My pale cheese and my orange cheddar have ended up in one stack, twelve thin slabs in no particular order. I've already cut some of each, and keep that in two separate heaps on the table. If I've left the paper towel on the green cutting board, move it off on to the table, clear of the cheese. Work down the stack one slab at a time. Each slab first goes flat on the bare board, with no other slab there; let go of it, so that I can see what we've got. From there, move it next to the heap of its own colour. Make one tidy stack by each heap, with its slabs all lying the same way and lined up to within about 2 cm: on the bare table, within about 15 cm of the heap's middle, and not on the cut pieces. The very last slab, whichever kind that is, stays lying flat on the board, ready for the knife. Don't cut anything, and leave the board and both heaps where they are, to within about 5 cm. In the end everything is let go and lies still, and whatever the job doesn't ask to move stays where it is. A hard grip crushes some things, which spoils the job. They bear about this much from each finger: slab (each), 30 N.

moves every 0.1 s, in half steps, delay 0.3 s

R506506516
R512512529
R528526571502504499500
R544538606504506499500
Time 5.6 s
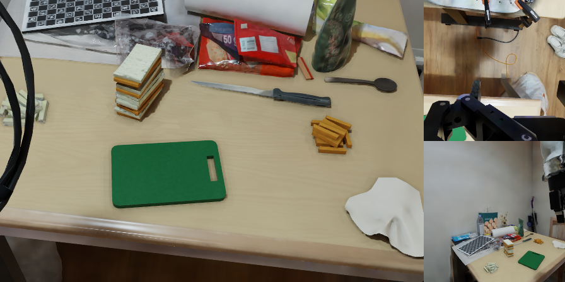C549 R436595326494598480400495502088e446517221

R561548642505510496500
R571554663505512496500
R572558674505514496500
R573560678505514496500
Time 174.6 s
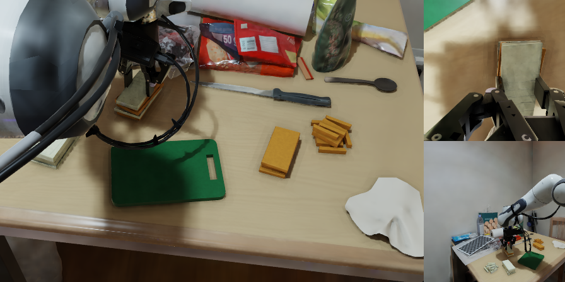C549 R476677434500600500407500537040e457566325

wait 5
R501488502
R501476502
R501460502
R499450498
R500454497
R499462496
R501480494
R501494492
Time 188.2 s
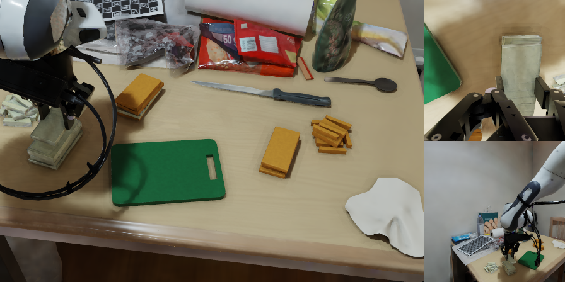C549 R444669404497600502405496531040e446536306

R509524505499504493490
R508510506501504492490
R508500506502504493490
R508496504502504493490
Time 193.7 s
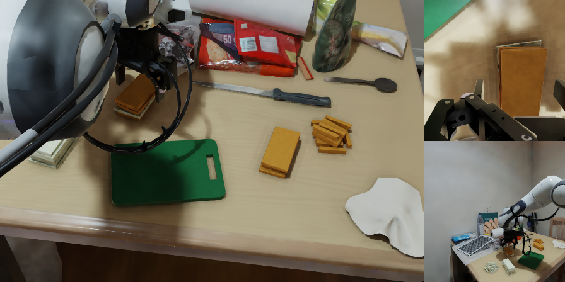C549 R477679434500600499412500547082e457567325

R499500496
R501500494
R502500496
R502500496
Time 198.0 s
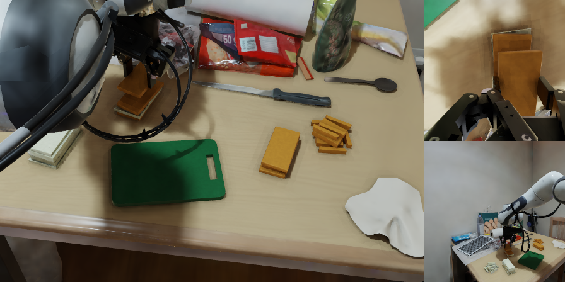C549 R477672437501600504412498547047e456564324

R495488475488500502490
R496488477490500501490
R496488480491500502490
R497490487
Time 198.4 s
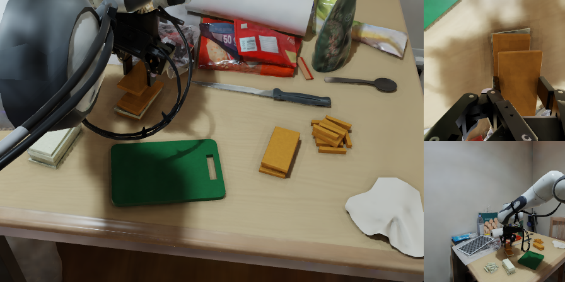C549 R476672437500600504412499547047e456563324

R498494491
hold
hold
hold
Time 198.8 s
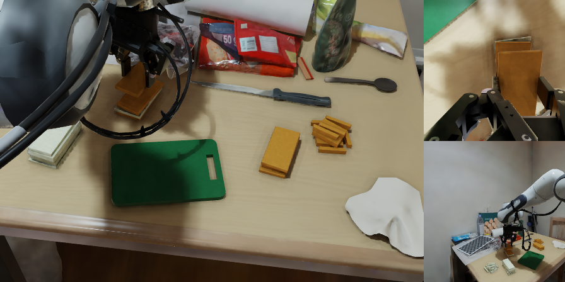C549 R476670434500600500411500546047e456562323

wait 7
R507504489
R512504474
R527508433502498499490
R540506399503494500490
R551502364503490500490
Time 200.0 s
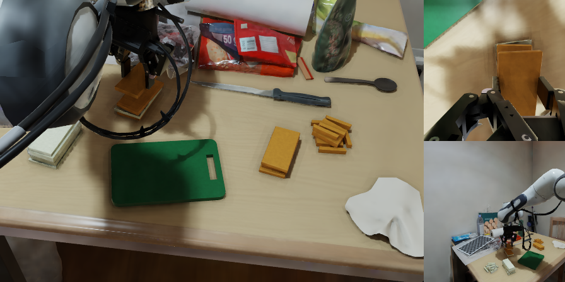C549 R476670433500600499412500547047e457561323

R554498340503486500490
R552494337503486500490
R543494342503486500490
R532502364506486501490
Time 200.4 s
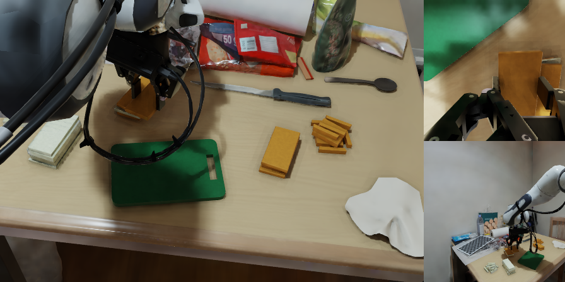C549 R483674421500600498412501547047e458554319

R524514386506488501490
R512526424506490501490
R504536458506492501490
R497530484506492501490
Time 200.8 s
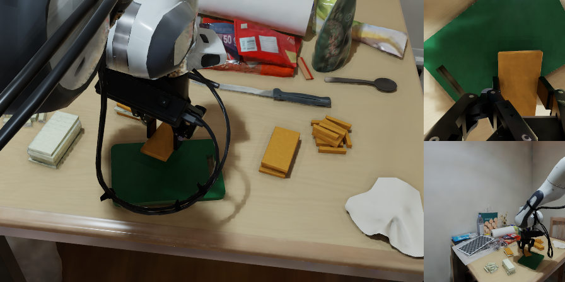C549 R491677401500600497410501544047e461543311

R497524500506494501490
R499516508506494501490
R500510513506494501490
R500508513506494501490
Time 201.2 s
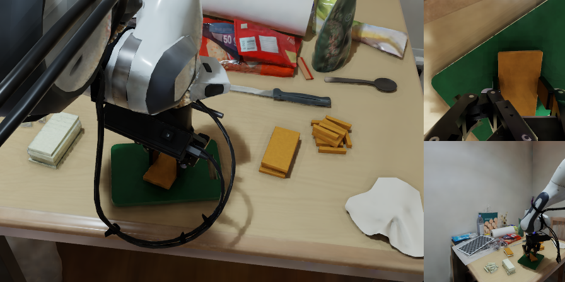C549 R492682392500600497409501543047e461540309

R500508513506494501490
R500508513506494501535
R500508513506494501535
R501508510506496501534
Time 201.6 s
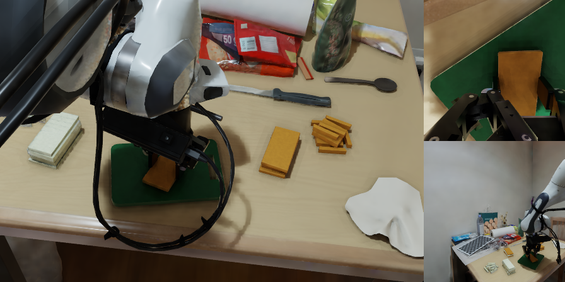C549 R492682391500600497409501542047e461541309

R501506507504498502524
R501502504503500503514
R501498502501500502505
R501496502
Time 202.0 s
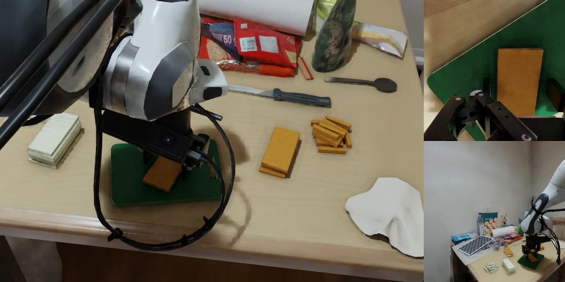C549 R492683393501600499408501540072e462541309

R498496501
R497496503
R498496501
R498496501
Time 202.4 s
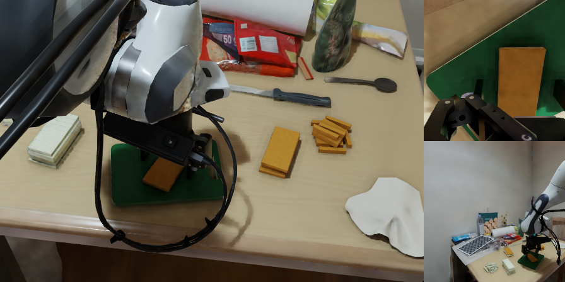C549 R492684393500600500408500540082e462541309

R500496500
R500496500
R500482500
R500468500
R500448500
R499434496
R498440488
R497450484
R498468478494500499500
R498484476493500501500
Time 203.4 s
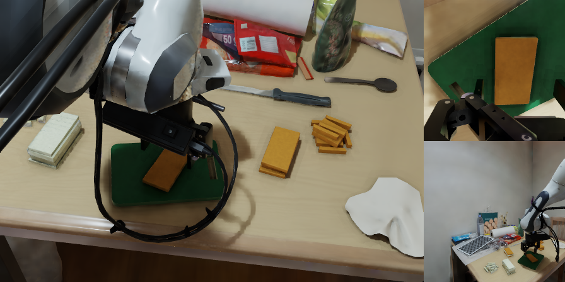C549 R492678396500600502408499540082e462539308

R499494474493500501500
R501498476493500501500
R501498476494500499500
R502498477494500499500
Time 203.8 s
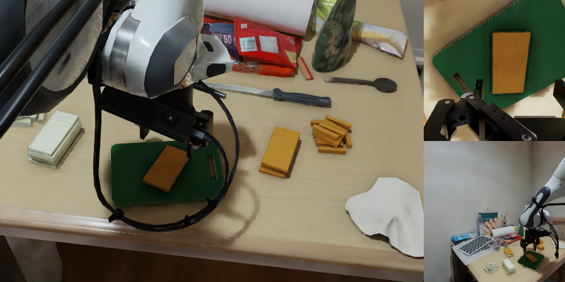C549 R492673396500600503408499540082e461537305

R500496482
R500494487
R499494493
R500496497
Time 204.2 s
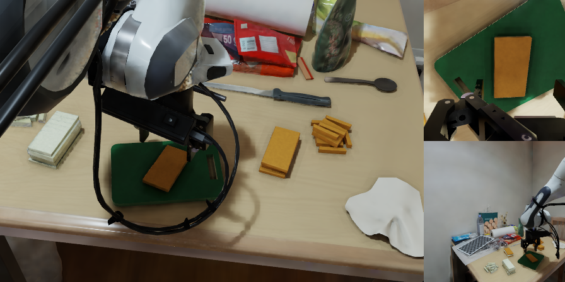C549 R492674394499600501408499540082e461536305

hold
hold
hold
hold
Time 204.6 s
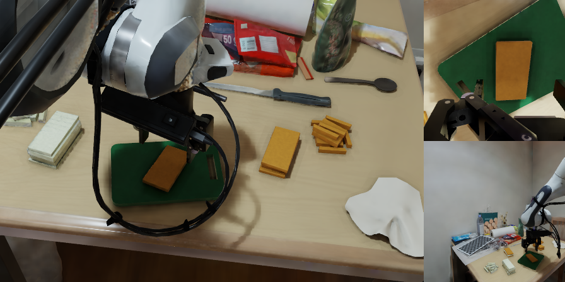C549 R492673393499600500408499540082e461536304

hold
hold
hold
hold
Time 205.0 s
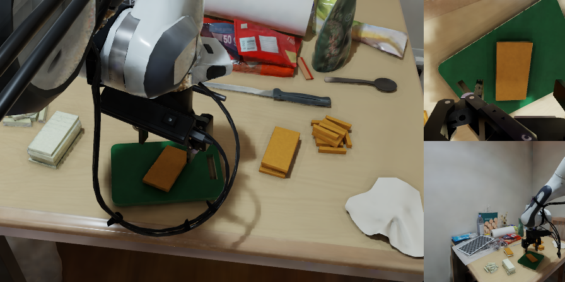C549 R492673393500600500408500540082e461536304

hold
R501516502
R501532502
R501552502
R504570505
R505568509
R503558513
R503538516
R502522522
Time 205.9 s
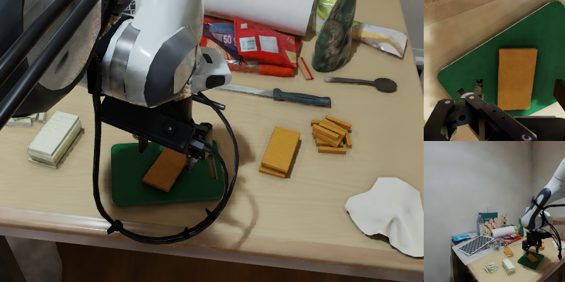C549 R492678391500600498408501540082e461537306

R501512523
R501508523
R501510523
R501510523
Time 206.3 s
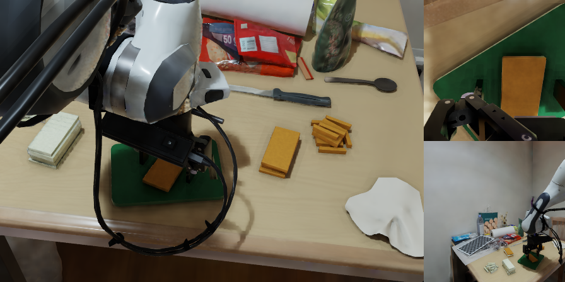C549 R492683390500600498408501540082e462540308

R500510518
R499510514
R499508508
R501504504
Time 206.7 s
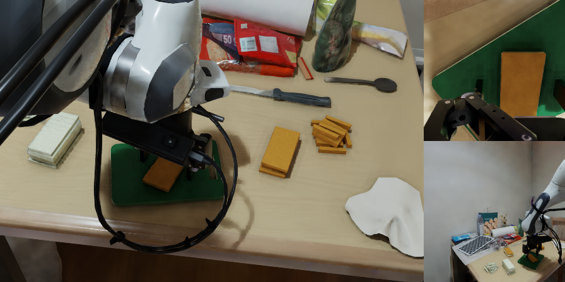C549 R492683392501600499408501539082e462540309

R501500502
hold
R500496497
R497496497
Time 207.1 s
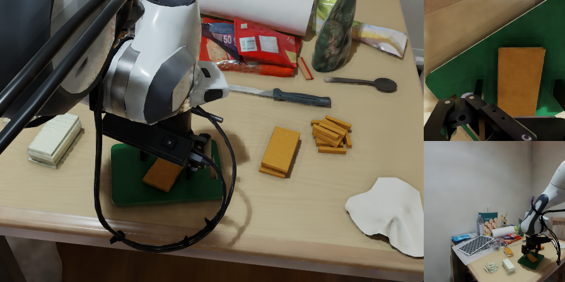C549 R492684393500600500408500540082e462542310

R497496497
R497496497
R499496496
R499496496
R499496496
R499496496500500500460
R499496496500500500460
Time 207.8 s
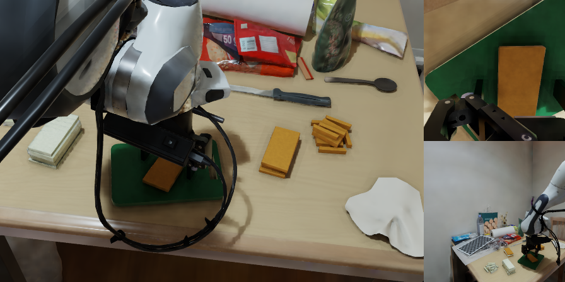C549 R492684393500600500408500540082e462542310

R499496496500500500460
R499496496500500500466
R499496496500500500477
R499498496498500501487
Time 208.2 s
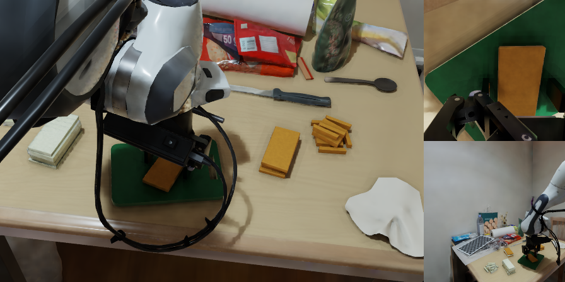C549 R492684393500600500408500540063e462542310

R498500494497500500488
R499500493497500500488
R499500493
R499500493
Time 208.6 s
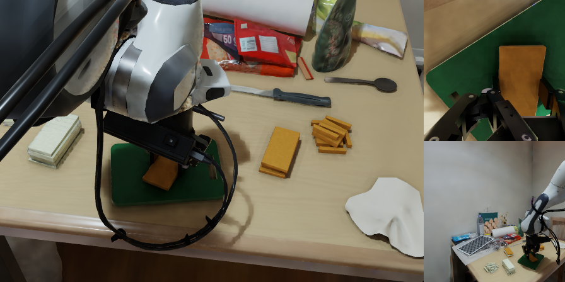C549 R492683394500600501408500540047e462541309

R499500493
R499500493
R499500493
R498500494
R499498496
hold
R499482498
R500466500
R529440507
R561422514
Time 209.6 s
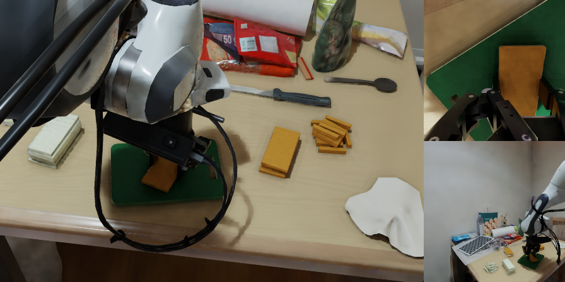C549 R492684393500600500408500540047e462541309

R610432526502496499490
R646450537502492499490
R669474544500490500490
R679492552499490498490
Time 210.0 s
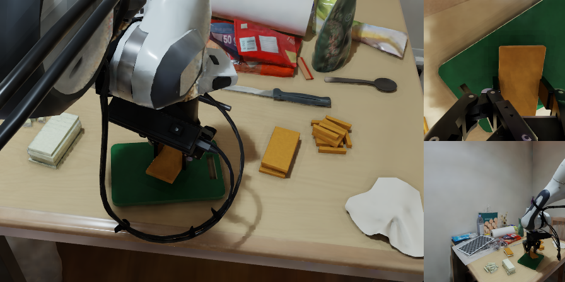C549 R496676394499600500408500540047e463539307

R669508559499490498490
R658518564499492498490
R635536562499492498490
R617548559499494498490
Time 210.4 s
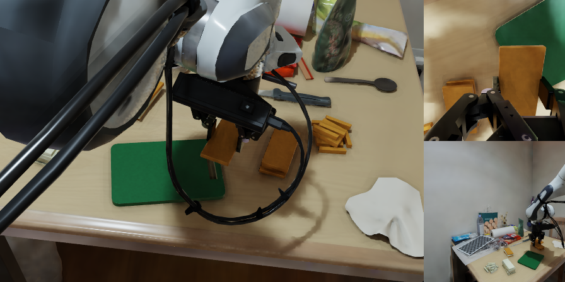C549 R519667396499600500407499537047e471541306

R579566548
R549578540
R524572532
R513560528
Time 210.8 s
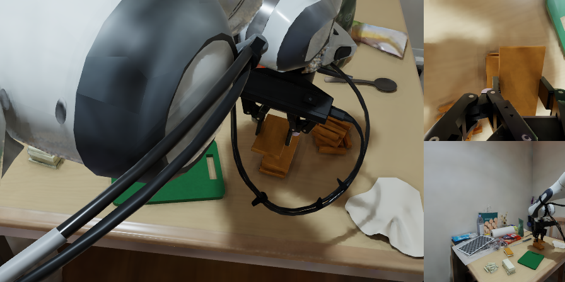C549 R538668401500600500406500535047e479550310

R512540527
R511526525
R511518522
R509514521
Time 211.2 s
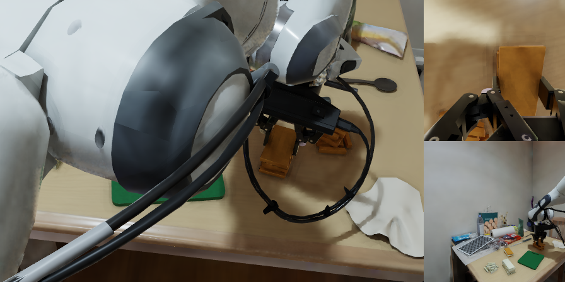C549 R541676403499600498406500534047e482558314

R508516519
R507516518
R507518515
R506514513
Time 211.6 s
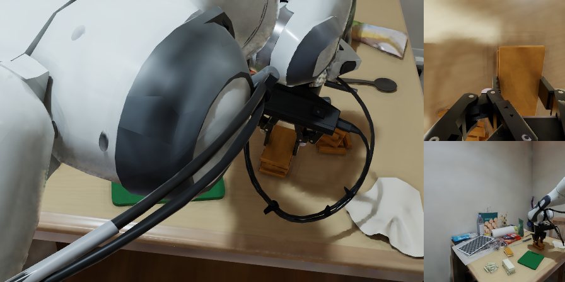C549 R541677403500600498406500534047e482559314

R505508509
R505502506
R503498503
hold
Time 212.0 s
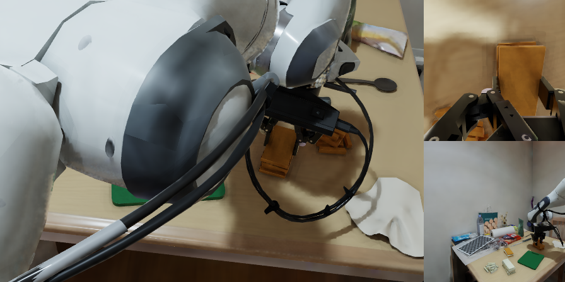C549 R542679405500600499406500534047e483562315

hold
hold
hold
hold
